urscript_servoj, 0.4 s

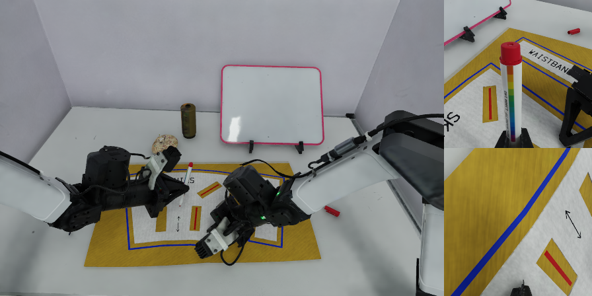R joints 59 112 54 8 -6 -79, 221 -4 16, 24 60 -76, 56 55 62, 0. L joints -45 95 32 41 16 5, 270 69 115, 44 -82 -36, -88 -48 1, 9. Camera -178 16 620, 76 -6 -65, -5 -100 4
servoj([1.0224, 1.9464, 0.9342, 0.1461, -0.1072, -1.3786]) # right
rq_move(255) # right
servoj([-0.7840, 1.6577, 0.5540, 0.7195, 0.2712, 0.0915]) # left
rq_move(231) # left

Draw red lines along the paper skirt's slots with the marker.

servoj([1.0170, 1.9536, 0.9262, 0.1314, -0.1206, -1.3744]) # right
servoj([-0.5371, 1.6618, 0.6264, 0.5589, 0.5331, 0.2435]) # left
rq_move(255) # left
